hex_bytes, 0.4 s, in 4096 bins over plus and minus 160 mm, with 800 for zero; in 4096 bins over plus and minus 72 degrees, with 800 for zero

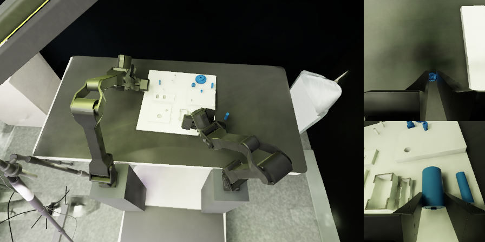R 96 858 464, -7 68 73, 97 21 -11, 26. L -236 865 669, 6 86 51, 99 0 -11, 8. Camera 887, 1 88 47, 100 -1 0

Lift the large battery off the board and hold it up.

8537E17AB8038007F4FFF8008008008037FE802FFF
